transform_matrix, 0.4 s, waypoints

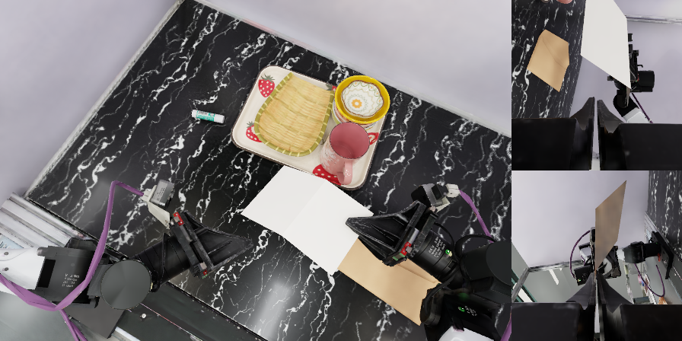R 298 -98 245, 18 98 -4, -18 -1 -98, 1. L 188 47 228, 85 -47 -24, 19 -15 97, 3. Camera 148 1 766, 28 15 -95, 47 -88 0
right matrix: 0.965 -0.185 0.185 0.298 -0.189 -0.007 0.982 -0.098 -0.180 -0.983 -0.041 0.245; gripper: 0.001
left matrix: 0.493 0.191 0.849 0.188 0.869 -0.150 -0.472 0.047 0.037 0.970 -0.240 0.228; gripper: 0.003

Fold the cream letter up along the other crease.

right matrix: 0.930 -0.187 0.318 0.291 -0.323 0.001 0.946 -0.077 -0.178 -0.982 -0.060 0.247; gripper: 0.000
left matrix: 0.711 0.184 0.679 0.209 0.691 -0.003 -0.723 0.070 -0.131 0.983 -0.129 0.208
